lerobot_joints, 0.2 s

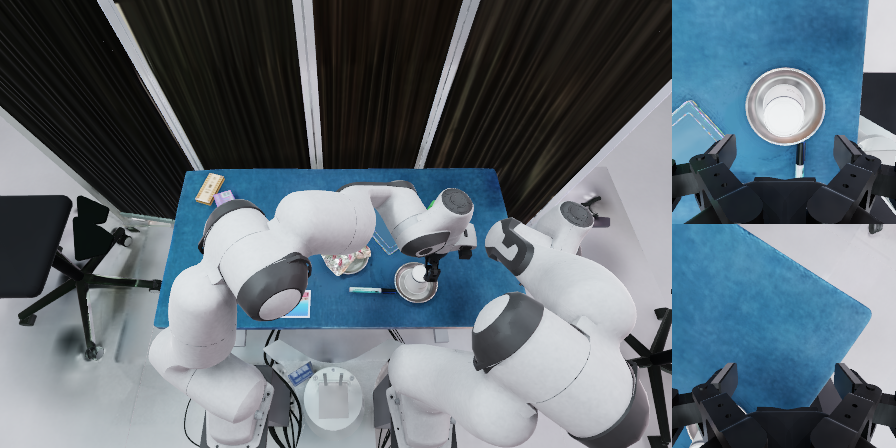R joints -8 -17 -33 -155 -13 142 -17, 312 -501 172, 3 1 -100, -85 -53 -3, 85. L joints -30 22 -29 -113 13 131 -21, 327 -263 168, 0 -1 -100, -100 1 0, 85. Camera -119 -9 1199, 48 0 -88, 2 -100 1
{"right_j1.pos": -8.0, "right_j2.pos": -16.6, "right_j3.pos": -33.5, "right_j4.pos": -155.2, "right_j5.pos": -12.5, "right_j6.pos": 141.8, "right_j7.pos": -17.1, "right_grip.pos": 100, "left_j1.pos": -30.3, "left_j2.pos": 21.5, "left_j3.pos": -28.9, "left_j4.pos": -113.1, "left_j5.pos": 13.2, "left_j6.pos": 131.3, "left_j7.pos": -20.8, "left_grip.pos": 100}

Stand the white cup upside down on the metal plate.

{"done": true}
